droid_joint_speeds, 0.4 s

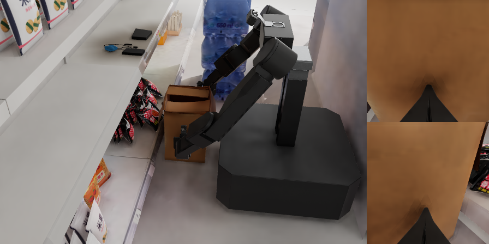R joints -27 33 63 -19 -6 39 -79, 382 -318 196, 54 83 -9, 84 -55 -1, 0. L joints 35 -7 -82 26 11 -35 60, 376 -34 194, 8 -99 -6, -100 -8 1, 0. Camera 155 1563 1371, 12 -82 -56, -99 -14 0

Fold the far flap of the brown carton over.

[-0.01, 0.12, -0.14, -0.04, 0.21, 0.11, -0.07, 1.00, 0.00, -0.29, 0.06, 0.39, 0.07, -0.04, -0.15, 1.00]
